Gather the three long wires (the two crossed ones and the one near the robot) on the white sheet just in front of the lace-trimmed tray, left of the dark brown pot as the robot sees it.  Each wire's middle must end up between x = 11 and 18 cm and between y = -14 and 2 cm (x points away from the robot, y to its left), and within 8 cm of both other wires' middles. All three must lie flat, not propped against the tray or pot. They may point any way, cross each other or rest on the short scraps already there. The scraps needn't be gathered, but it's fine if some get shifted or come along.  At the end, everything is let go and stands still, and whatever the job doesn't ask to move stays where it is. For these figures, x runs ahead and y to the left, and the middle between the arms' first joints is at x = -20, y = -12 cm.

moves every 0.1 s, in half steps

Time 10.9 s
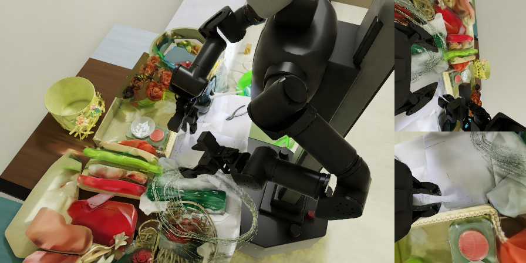C557 R491811450499600499409500542021e531705498 L484773397429559538549501587092e599698335

R573458480488486503500
R570484475486488504500
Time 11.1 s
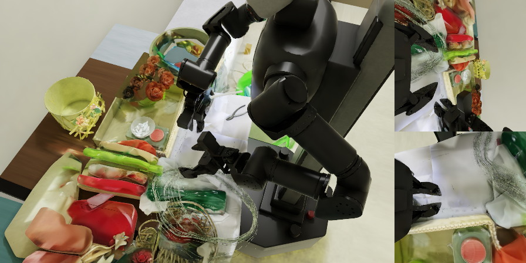C557 R496808448498600496408500539021e534706503 L484773397429559538549501587092e599698335

R572498484488488503500
R551498490492492502500
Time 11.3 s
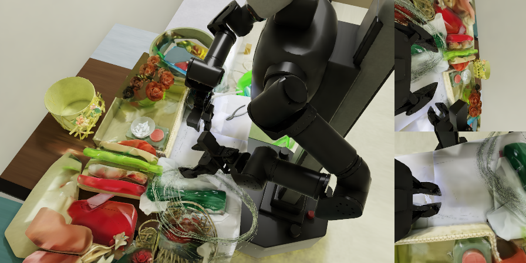C557 R505808446497600492406500535021e539708509 L484773397429559538549501587092e599698335

R550498486492490502500
R560496486491488505500e520498534
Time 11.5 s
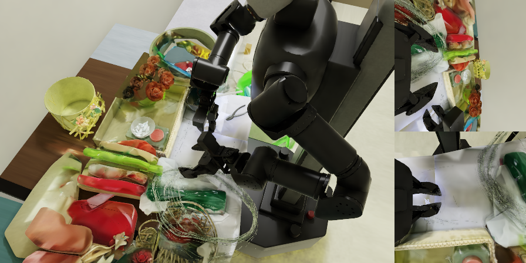C557 R510808445497599489405500532021e542709512 L484773397429559538549501587092e599698335

R573500486490488503500e523496539
R548498493494492502500
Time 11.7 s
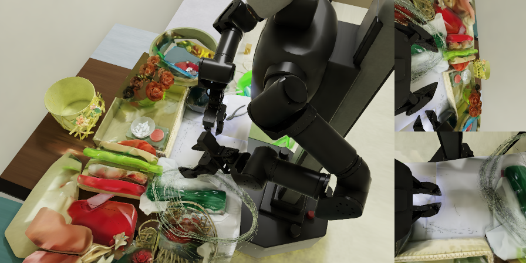C557 R517808444497599486404501528021e544709515 L484773397429559538549501587092e599698335

R545496492495492504500
R561496487491488505500
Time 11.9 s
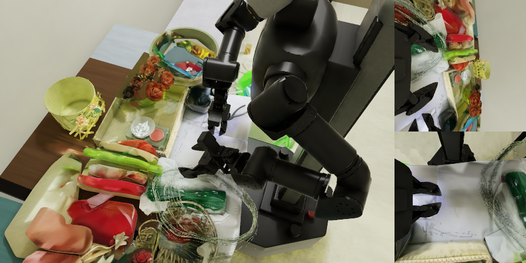C557 R520807444496599485404500526021e545709517 L484773397429559538549501587092e599698335

R575500486488486503500
R550500493494490502500
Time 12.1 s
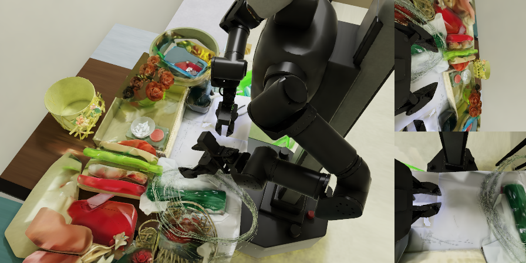C557 R529808442496598480402500521021e549709521 L484773397429559538549501587092e599698335

R542508493494492502500
R535514492495494504500
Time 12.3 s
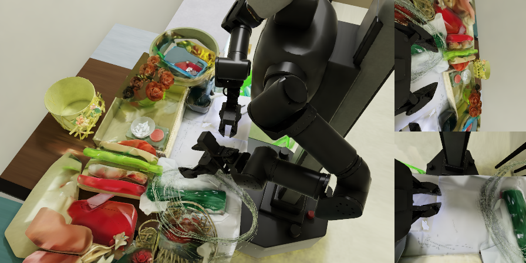C557 R533809441496598478402500519021e551709522 L484773397429559538549501587092e599698335

R543518497496494501500
R531512493494494502500e503496510
